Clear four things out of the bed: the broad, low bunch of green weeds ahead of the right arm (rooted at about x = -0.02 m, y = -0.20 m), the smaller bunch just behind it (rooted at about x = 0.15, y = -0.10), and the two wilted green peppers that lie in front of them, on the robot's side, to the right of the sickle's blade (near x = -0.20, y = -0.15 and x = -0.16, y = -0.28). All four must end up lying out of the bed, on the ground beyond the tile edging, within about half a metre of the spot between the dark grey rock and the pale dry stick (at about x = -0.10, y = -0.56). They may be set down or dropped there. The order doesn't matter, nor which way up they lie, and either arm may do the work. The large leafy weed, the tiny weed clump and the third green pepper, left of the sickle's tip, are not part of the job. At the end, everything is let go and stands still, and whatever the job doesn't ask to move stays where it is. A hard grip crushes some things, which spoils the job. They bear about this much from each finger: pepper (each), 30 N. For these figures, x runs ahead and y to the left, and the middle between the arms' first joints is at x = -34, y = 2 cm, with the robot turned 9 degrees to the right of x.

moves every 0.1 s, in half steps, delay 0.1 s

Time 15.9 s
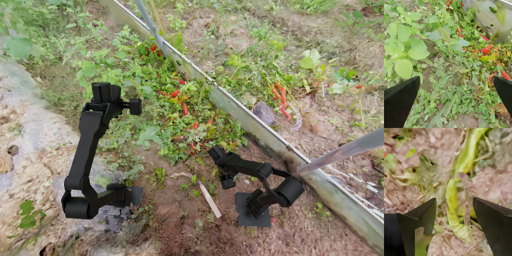C562 R533758327499597523528523407042 L427678377506565576600499493086

R500510502
R500508502
R500506500500500498495
R500504498500500498495
R500500500500500500492
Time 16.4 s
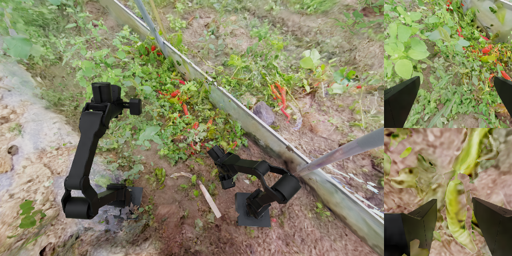C562 R533759328499597523528522407037 L427678377506565576600499493086

R500500500500500500492
R500500500500500500495
R500500500500500500492
R500500500500500500492
R500500500500500500492
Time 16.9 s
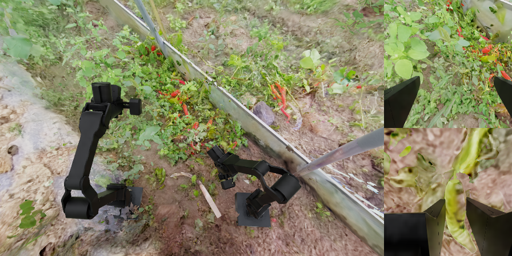C562 R533759328499597523528522407019 L427678377506565576600499493086

R500500500500500500493
R500500500500500500495
R500500500500500500495
R500500500500500500495
R500500500500500500495
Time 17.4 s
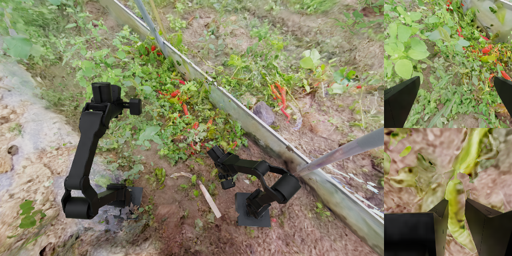C562 R533759328499597523528522407015 L427678377506565576600499493086

R500488498500500500506
R502476496
R499470494
R501470492
R501472494
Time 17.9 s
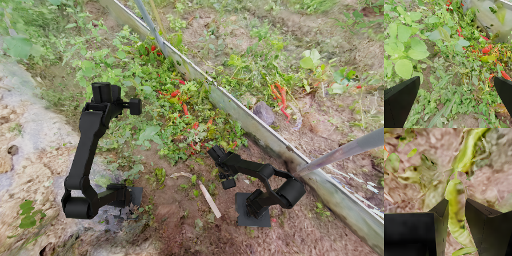C562 R533756327499597523528522407015 L427678377506565576600499493086

R501472494
R499476494
R500486496
R500494500
hold
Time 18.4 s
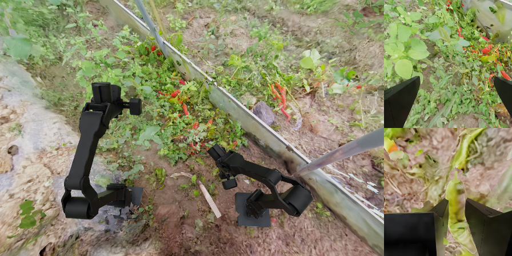C562 R533750326499597523528522407015 L427678377506565576600499493086

hold
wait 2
R499494508
R497478530506498503500
R493454561512494505500
R498428589518490504500
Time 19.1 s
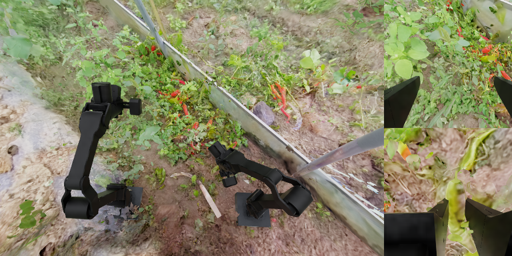C562 R533747330498597525528525407015 L427678377506565576600499493086

R508400612526488502500
R527380622532488497500
R547362626536490493500
R569350620537490489500
R588340607539492485500
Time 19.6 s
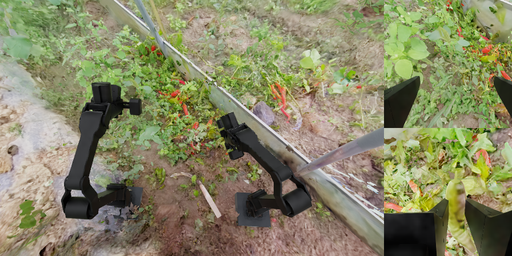C562 R537723356494589545536544418015 L427678377506565576600499493086

R600342586536494479500
R606348563534496473500
R600362541530498473500
R586386525522500476500
R567412510516500480500
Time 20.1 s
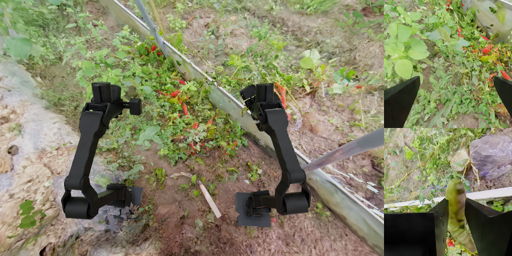C562 R563682378507570571551559437015 L427678377506565576600499493086

R539448505509500487500
R514482501503500494500
hold
hold
hold
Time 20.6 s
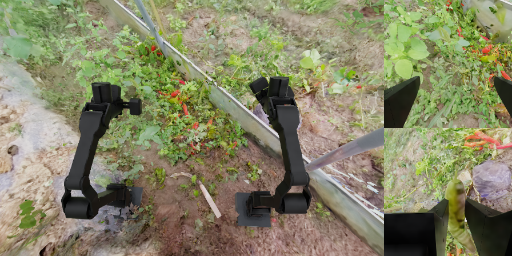C562 R570673379512565575556558441015 L427678377506565576600499493086

hold
R508508503498500498500
R533526505493500491500
R565550508484500481500
R595574506475500472500
R616592496471500468500
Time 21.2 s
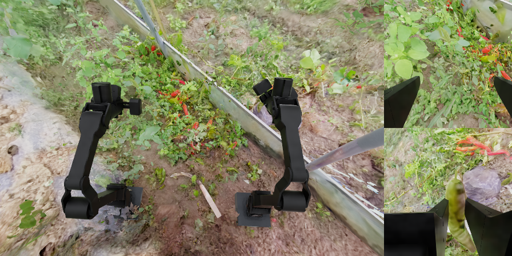C562 R579679379518568571560549437015 L427678377506565576600499493086

R629604483465500471500
R634608468462498473500
R628604453462496477500
R614598444464494481500
R593584444469494487500
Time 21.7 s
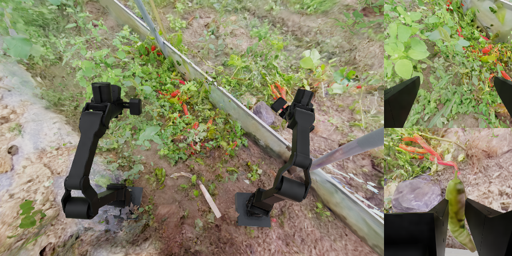C562 R611705371534581548569514429015 L427678377506565576600499493086

R566564454475494492500
R540538470486496495500
R515516489494498499500
R502504498
hold
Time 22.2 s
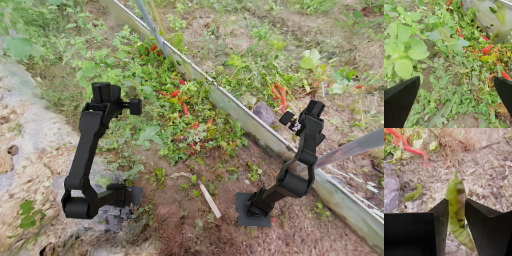C562 R623716363536585537572500430015 L427678377506565576600499493086

hold
hold
R500500500500500500528
R500500500500500500528
R500500500500500500517
hold
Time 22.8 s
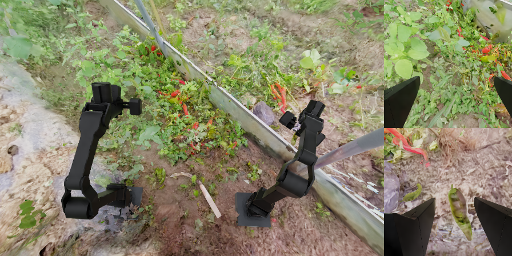C562 R623716363536585537572500430044 L427678377506565576600499493086

hold
hold
hold
hold
hold
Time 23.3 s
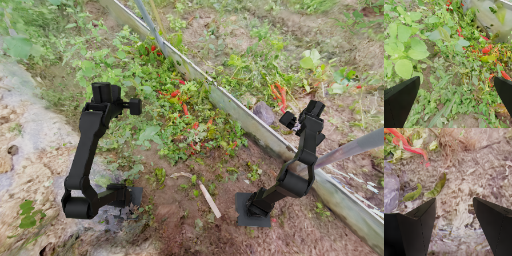C562 R623716363536585537572500430042 L427678377506565576600499493086

hold
hold
hold
R488492505502500502500
R455472516506500503500
R414446528515500507500
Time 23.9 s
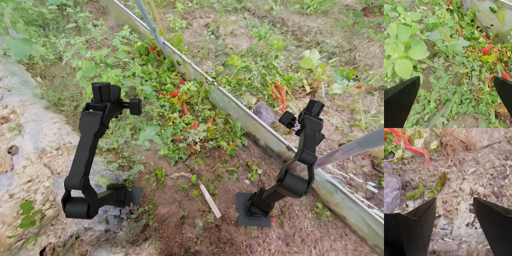C562 R621715364536585538572501431042 L427678377506565576600499493086

R374426531519498510500
R353416519521498514500
R346412502521498516500
R354418483520498518500
R375428471518498519500
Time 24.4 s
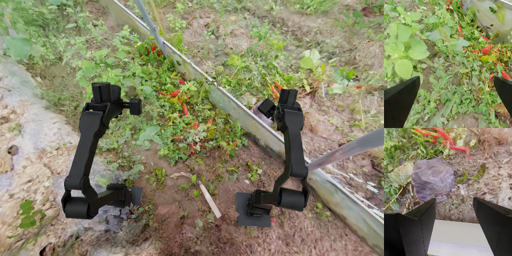C562 R588696368526581552572519433042 L427678377506565576600499493086

R407442468513498515500
R444464477509498509500
R479486490
R496498498
hold
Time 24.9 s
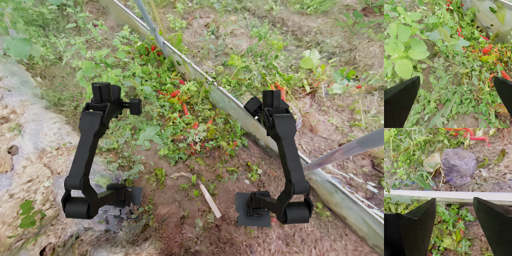C562 R571686363518579559571531437042 L427678377506565576600499493086

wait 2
R488510505498500502500
R459540518493500507500
R420582529485498511500
R388618526479498512500
R366638510475498510500
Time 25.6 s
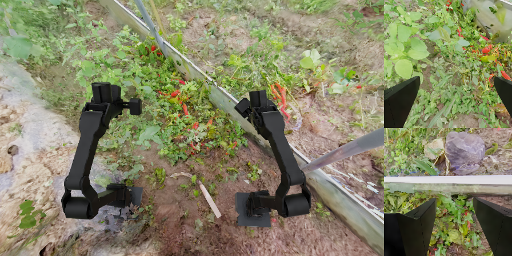C562 R560697366514583553570530435042 L427678377506565576600499493086

R365642490474500506500
R379632472478500502500
R409604466484500499500
R446564475490500499500
R481528488
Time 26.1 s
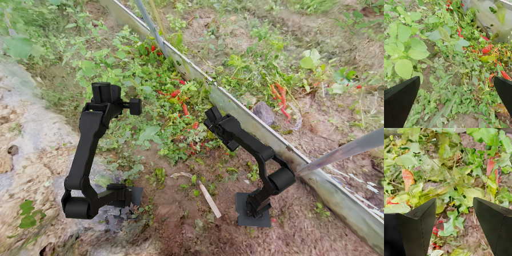C562 R533726362511592538569520431042 L427678377506565576600499493086

R498506498
hold
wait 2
R501510506502502500479
R501520512502502500479
R503528514500502500492
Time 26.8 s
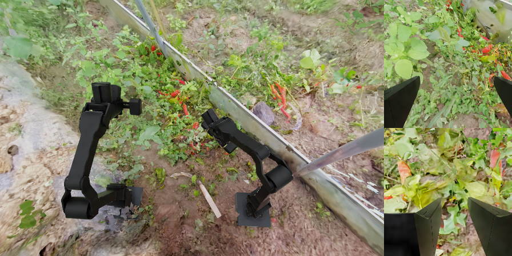C562 R530730361512592537569519431030 L427678377506565576600499493086

R505526512500500500509
R505526512
R503528510
R503528510
R503528510
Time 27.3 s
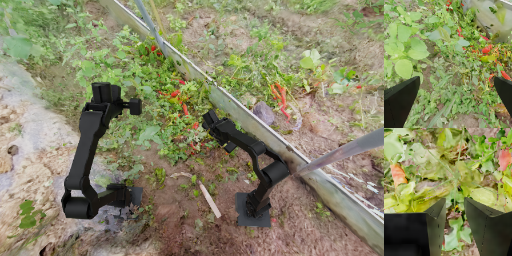C562 R531737364512592538569520430021 L427678377506565576600499493086

R503522508
R503516506
R502512504
R502512504
R502510502
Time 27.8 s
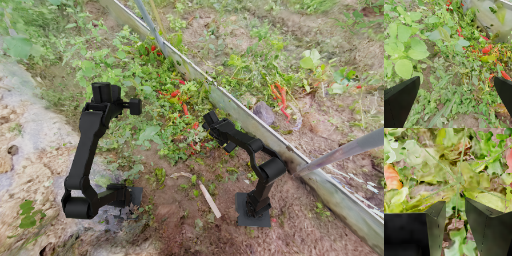C562 R532741366512592538569520430021 L427678377506565576600499493086

R500506500500500500479
R500502500500500500480
R500502500498500498493
hold
hold
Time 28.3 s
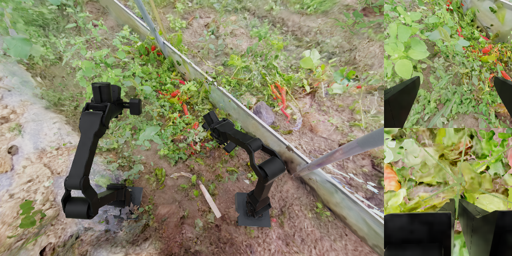C562 R532742366512592537569519430002 L427678377506565576600499493086

hold
R500490498
R498478496
R496470496
R494466497
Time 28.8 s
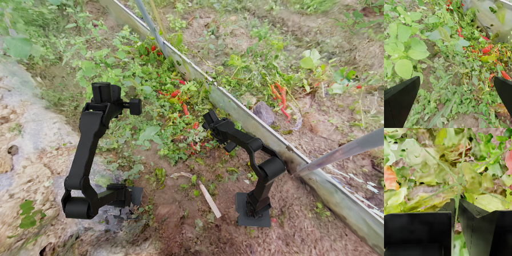C562 R532741366513592537569518430002 L427678377506565576600499493086

R494470497
R494468497
R494470497
R498484500
R500494500
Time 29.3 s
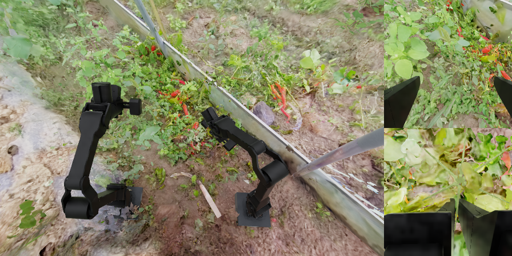C562 R530733365513592537569518430002 L427678377506565576600499493086

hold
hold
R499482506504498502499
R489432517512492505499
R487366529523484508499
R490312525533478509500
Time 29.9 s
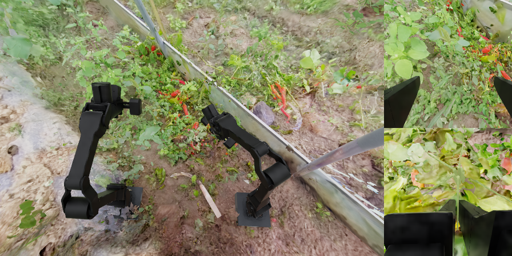C562 R529724367509590542571524434000 L427678377506565576600499493086

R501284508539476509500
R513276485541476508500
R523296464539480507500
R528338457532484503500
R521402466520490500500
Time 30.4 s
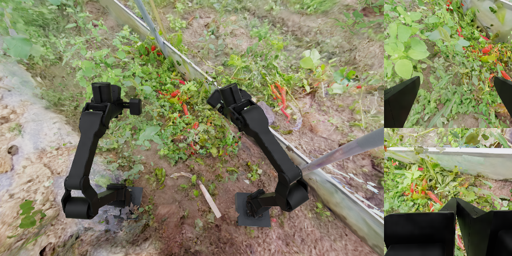C562 R531673367492572569579547460000 L427678377506565576600499493086

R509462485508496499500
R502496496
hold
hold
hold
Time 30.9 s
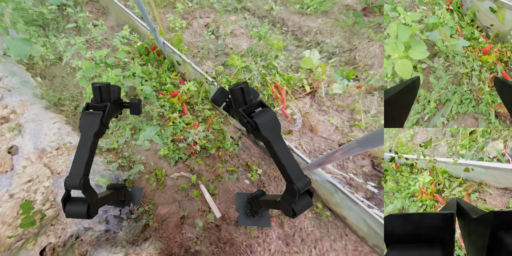C562 R533664364490567573580549466000 L427678377506565576600499493086

hold
R500498500500500500526
R500498500500500500526
R500500502500500502521
hold
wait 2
